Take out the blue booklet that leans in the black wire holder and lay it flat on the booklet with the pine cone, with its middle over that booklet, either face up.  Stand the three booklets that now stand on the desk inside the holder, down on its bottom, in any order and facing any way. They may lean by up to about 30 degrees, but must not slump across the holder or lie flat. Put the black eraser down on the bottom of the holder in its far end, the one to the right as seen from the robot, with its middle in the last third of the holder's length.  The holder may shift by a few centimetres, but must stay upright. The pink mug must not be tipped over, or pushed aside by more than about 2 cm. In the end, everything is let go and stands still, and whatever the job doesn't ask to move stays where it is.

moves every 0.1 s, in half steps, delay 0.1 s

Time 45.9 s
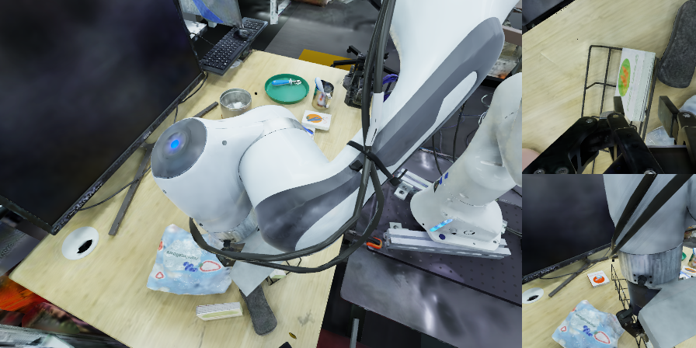C555 R500635292524597503431520430038e582514330

R466498464474450490509
R465502463474450490505
R460506463474448490509
R458508464474448490505
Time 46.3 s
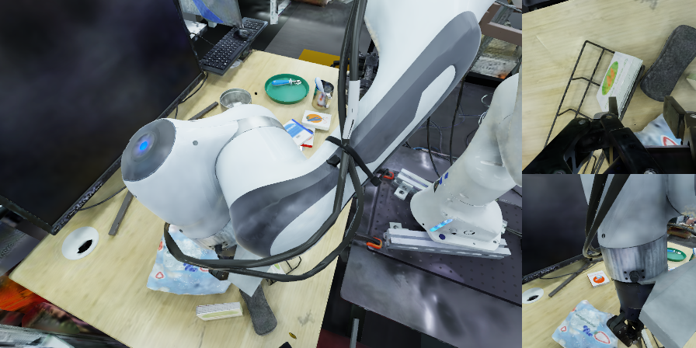C555 R496634287528596500451514414048e577517331

R456510463476446490509
R455512460476446490505
R456512458475446492508
R454514458475446492500
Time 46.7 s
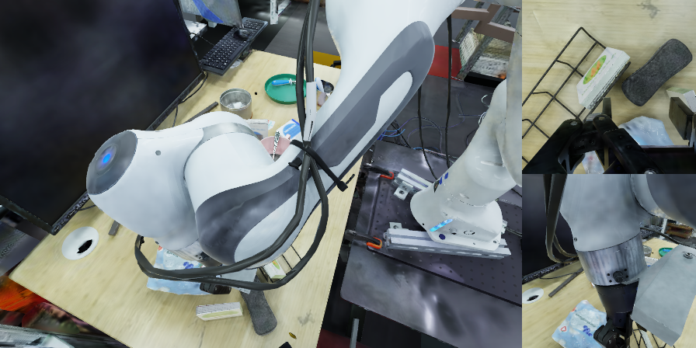C555 R492634283532595499472508404057e570522332

R456514458477448493508
R455516460477448493505
R454522453481458493500
R452526452485468495500
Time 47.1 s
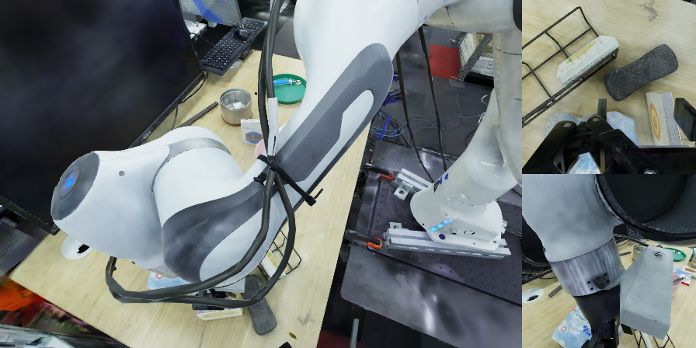C555 R487636278536593499497500400065e563530331

R452528452487478496500
R463522466490486497500
R468522474492488498500
R471520482492490498500
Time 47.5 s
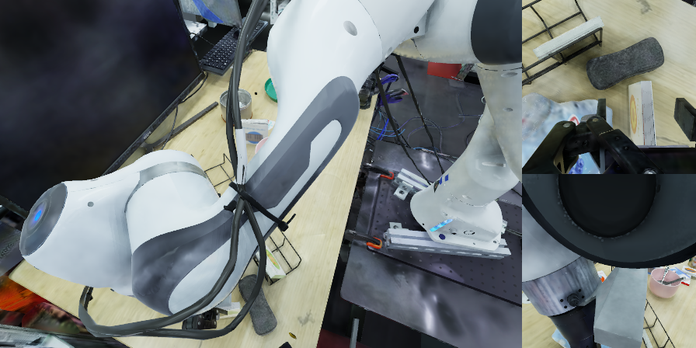C555 R483639271537593498507495400066e557537329

R473518482494490499500
R475516483494490499500
R476516486496490500500
R477516487496492500500
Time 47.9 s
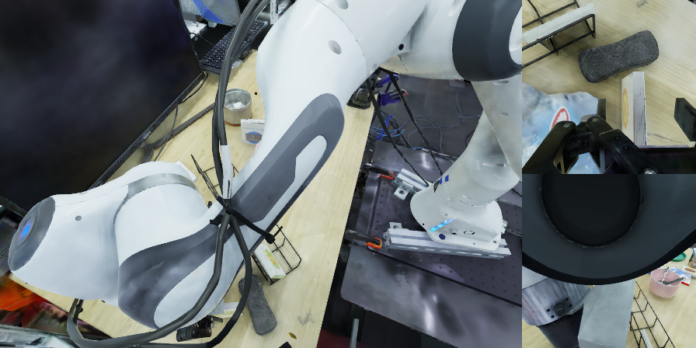C555 R481641268538592498510494401066e554541327

R479516488496492500500
R480514490496492500500
R483512494496494500500
R486508497496494500500
